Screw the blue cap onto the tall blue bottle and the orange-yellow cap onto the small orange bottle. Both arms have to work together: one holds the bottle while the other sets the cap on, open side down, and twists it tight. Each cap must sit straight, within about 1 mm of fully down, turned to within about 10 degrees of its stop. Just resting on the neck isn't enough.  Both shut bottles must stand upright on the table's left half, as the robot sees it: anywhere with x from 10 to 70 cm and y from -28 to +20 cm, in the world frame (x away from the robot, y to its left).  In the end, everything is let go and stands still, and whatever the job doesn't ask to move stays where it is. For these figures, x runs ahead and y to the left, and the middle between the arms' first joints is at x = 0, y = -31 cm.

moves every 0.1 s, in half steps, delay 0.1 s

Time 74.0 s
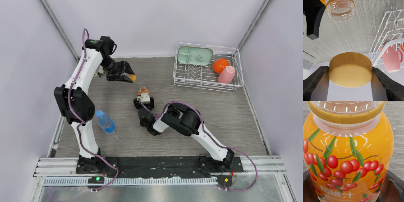C560 R485703378493502600600497508057 L474662380536593509514485598039

R489480462501534502490 L496540474493480538490
R493504464499528498490 L503538469493482538490
R507532468495522491490 L501532473494482534490
R508538475497522490490 L495532470493482535490
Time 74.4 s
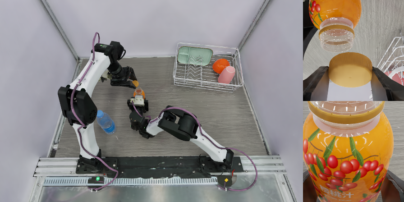C560 R481699374505500600600502495057 L476670375521598504508494599039

R505530478498516491490 L493524477496484529490
R500522479498512494490 L492518481496486527490
R502514480499508496490 L488516479497488524490
R500510484500506497490 L488516479495490522490
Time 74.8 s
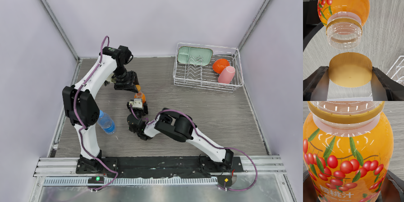C560 R482703373511501599599500489057 L478674372512599503502497600039

R501514486 L489516478494492521490
R500514487 L490514479496494520490
R498512486 L490514479494494521490
R496508485 L488518476494494521490
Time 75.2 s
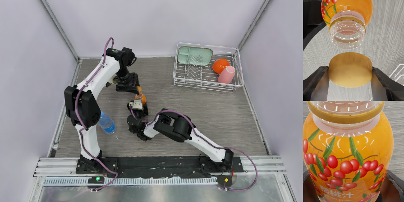C560 R482706372512501599599498488057 L479676371508600502500498600039

R496504485 L486516478493496519490
R496504485 L484516482494496518490
R498504486 L483510486495498515490
R498504486 L481510487495498515490
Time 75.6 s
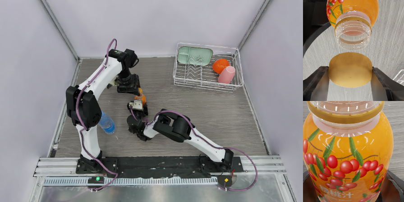C560 R482706372513500599599500487057 L480676370505600501498499600039

R498504486 L483510486493500514490
R498504486 L484508487495500512490
R497504487 L487508488496500511490
R499504490 L491506492496500508490
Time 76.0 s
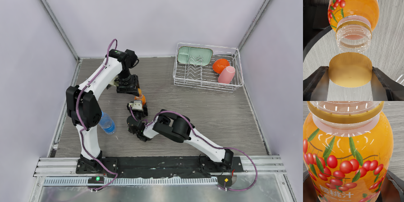C560 R481706371513500599599499487057 L478677369501600500497500600039

R502504496 L495506497
R503504500 L496504498
R504504502 L500504503
R504504502 L503502503
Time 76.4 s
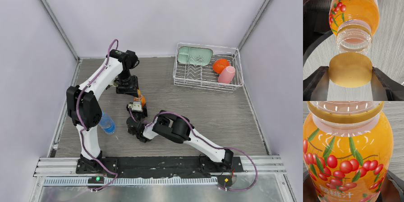C560 R481706371513500599599499487057 L477677368499600499497501600039

R504504502 L503502503
R504502502 L503500503
R503502500 L503496503
R503502500 L503496503
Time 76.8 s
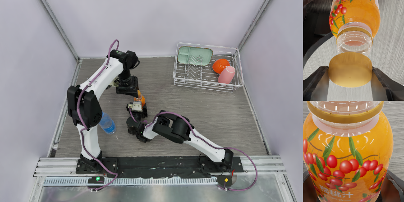C560 R481706371513500599599499487057 L477678368498600498497502600039

R503502500 L503496503
R503502500 L503496503
R503502500 L503496503
L504506505
L507514505503500497490
R503504500 L508522506506500498490
L510532505
L507532502
L507526502
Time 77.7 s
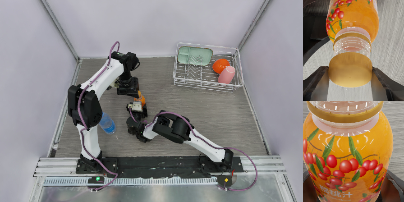C560 R481706371513500599599499487057 L478682368499600499497501600039

L505516503
L504516502
L503516500
L502516499
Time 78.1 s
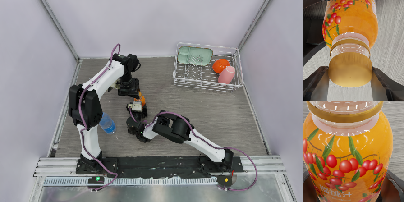C560 R481706371513500599599499487057 L478684369499600500497500600039

L502518496
L499520498
L497518500
L497512500
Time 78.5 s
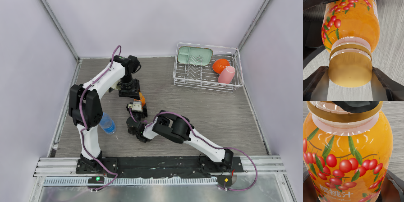C560 R481706370513500599599499487057 L479685369500600500497500600039

L497512497
L496512495
L496512495
L496512495
L496512495
L496512495
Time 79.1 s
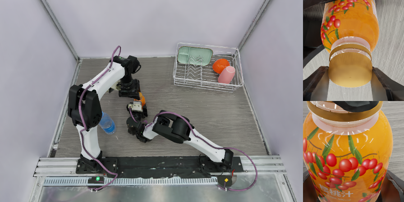C560 R481706370513500599599499487057 L479686369500600501497499600039

L496512495
L496512495
L496512495
L496512495
L496512495
L496512495
L496512498497518503504
L496512498497534503500
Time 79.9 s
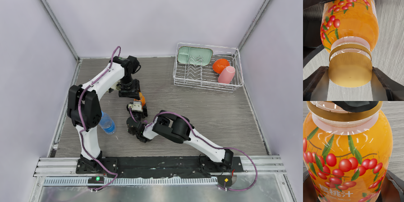C560 R481706370513500599599499487057 L479686369501600502497498600039

L496512498498550504490
L496510501498558504490
L497512503497564505490
L497512503495566504504
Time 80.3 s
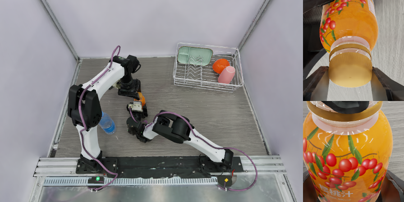C560 R481706370513500599599499487057 L479685369501600503515497599039

L497512503495568504500
L497510500495568504490
L497512500495568504490
L497510500495568504490
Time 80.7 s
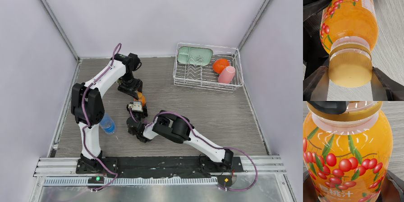C560 R481706370513500599599499487057 L479686370501600503546497589039

L499510498495568504504
L499510498497568505500
L499510498497552505490
L499510498497536505490
